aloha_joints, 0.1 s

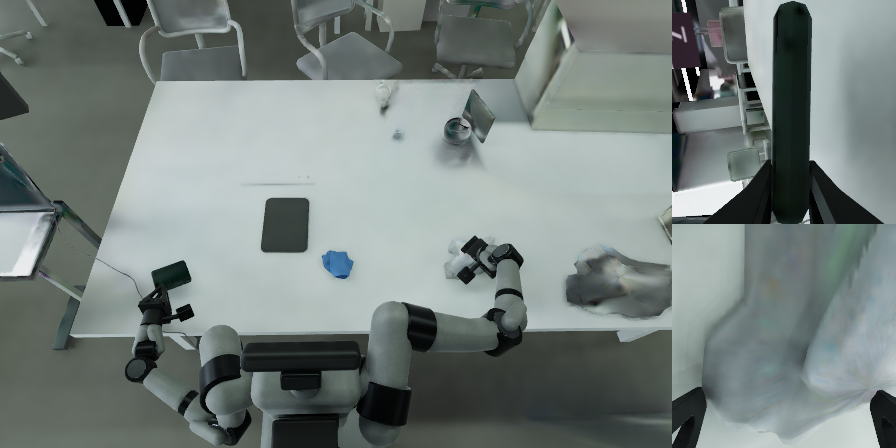R joints -20 67 -18 -70 -69 -40 -28, 437 -559 27, 34 -18 -92, 73 67 14, 89. L joints 32 6 63 -112 -59 -57 -19, 329 466 74, 96 5 -26, -26 1 -97, 19. Camera -139 -42 1193, 53 -2 -85, -3 -100 1
[0.563, 0.111, 1.100, -1.960, -1.038, -0.989, -0.340, 0.21, -0.343, 1.170, -0.315, -1.223, -1.212, -0.698, -0.495, 0.99]

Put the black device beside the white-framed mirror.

[0.493, 0.094, 0.993, -1.993, -1.090, -0.949, -0.430, 0.00, -0.430, 1.032, -0.317, -1.177, -1.179, -0.814, -0.618, 1.00]
